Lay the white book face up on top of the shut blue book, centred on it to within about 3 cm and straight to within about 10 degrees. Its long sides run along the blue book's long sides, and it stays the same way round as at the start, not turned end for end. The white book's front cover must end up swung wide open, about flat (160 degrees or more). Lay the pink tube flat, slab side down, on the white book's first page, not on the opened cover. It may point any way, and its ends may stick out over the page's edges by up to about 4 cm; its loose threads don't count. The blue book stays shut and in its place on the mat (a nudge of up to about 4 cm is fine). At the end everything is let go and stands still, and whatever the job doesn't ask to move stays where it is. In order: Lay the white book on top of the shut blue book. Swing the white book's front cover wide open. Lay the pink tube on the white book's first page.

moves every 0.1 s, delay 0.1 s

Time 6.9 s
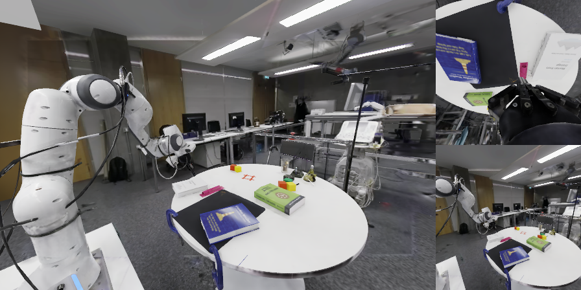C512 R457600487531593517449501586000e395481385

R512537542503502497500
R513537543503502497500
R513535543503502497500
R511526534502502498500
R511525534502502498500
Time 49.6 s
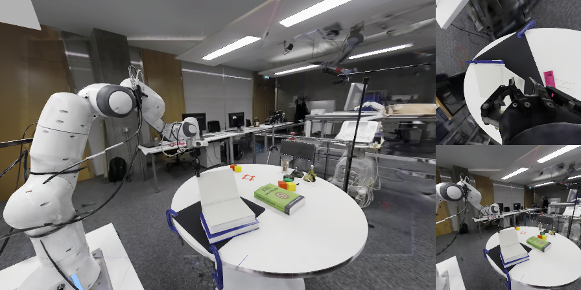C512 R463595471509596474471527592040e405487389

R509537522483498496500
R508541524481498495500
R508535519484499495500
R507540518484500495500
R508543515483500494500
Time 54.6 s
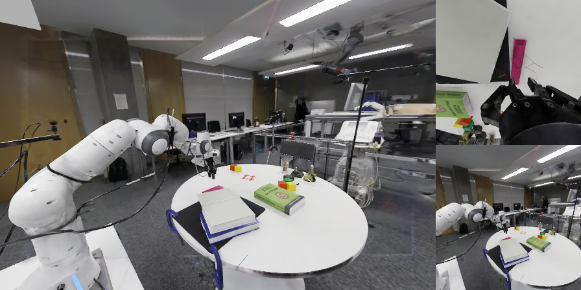C512 R482619518512599510435500576040e423521408

R499498498
R499498498
R499498498
R498499498
R498499498
R498500498
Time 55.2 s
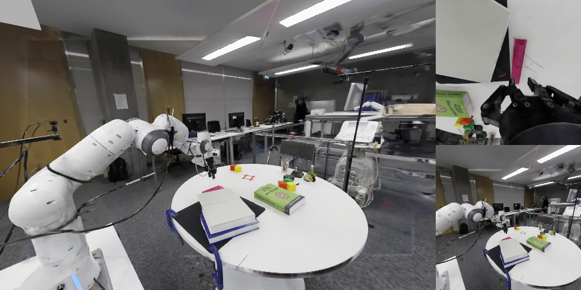C512 R482618518512599510436500576040e423520408

R498501498
R499501498
hold
hold
hold
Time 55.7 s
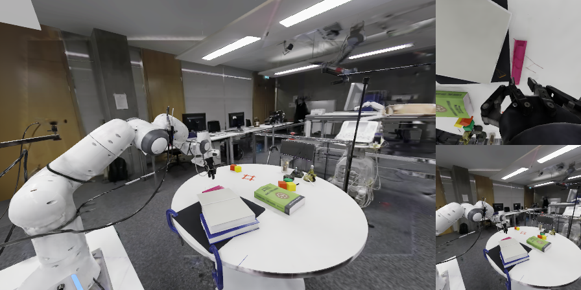C512 R481618517512599509435501576040e423520408

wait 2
R501514503503502498500
R502529506505505495500
R502541506505504495500
R501546506503503495500
R501543507502501496500
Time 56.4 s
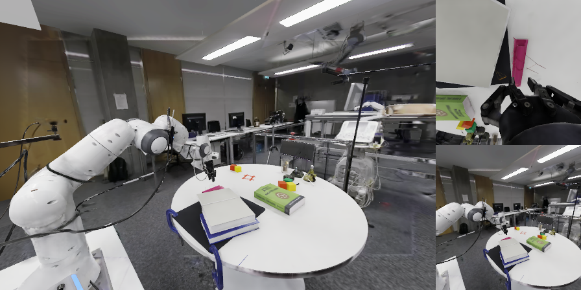C512 R481625517514598511438500579040e423520408

R502535509502501496500
R503529510502500497500
R503524510502500497500
R504521510502499497500
R504518510502499497500
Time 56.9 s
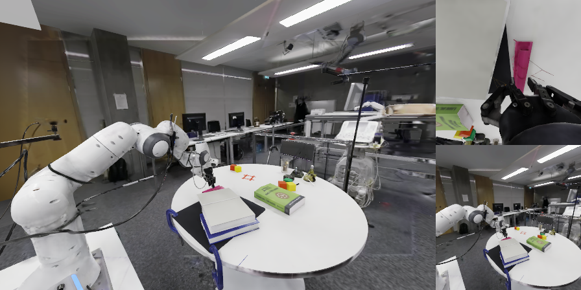C512 R481635516515598512440500580040e423525410

R504517511502499497500
R504517511502499497500
R504517511501499497500
R504517511
R504514512
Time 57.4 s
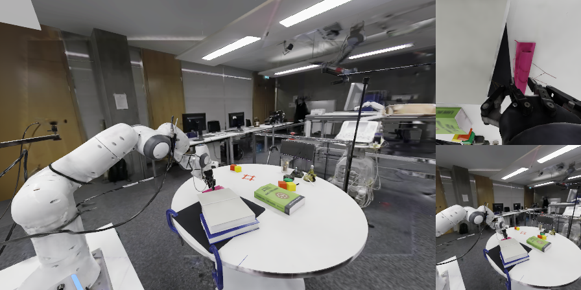C512 R481639516515598512439500579040e424526411

R505511513502500497500
R506509513502500497500
R506508512502500497500
R506507512502499497500
R505507512502499497500
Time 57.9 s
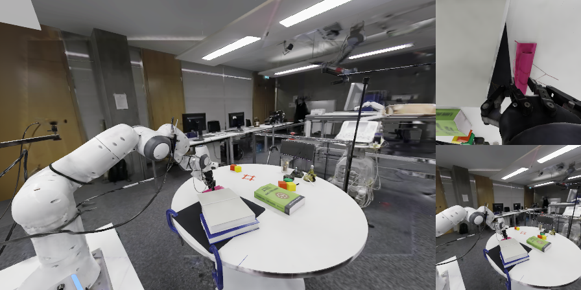C512 R481641516516598512439500580040e424528411

R504507511
R503505509
R503502506
R503499503
R502497500
